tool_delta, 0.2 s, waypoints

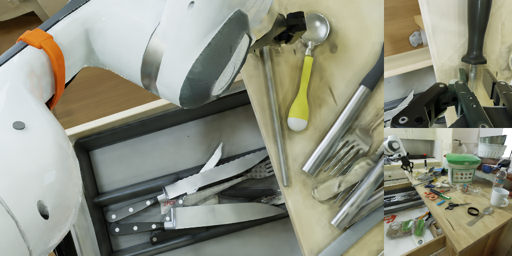R 112 747 236, 30 95 3, 95 -30 11, 29. Camera 766, 0 99 15, 100 0 0

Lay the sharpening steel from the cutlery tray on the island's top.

R499499443500500500501
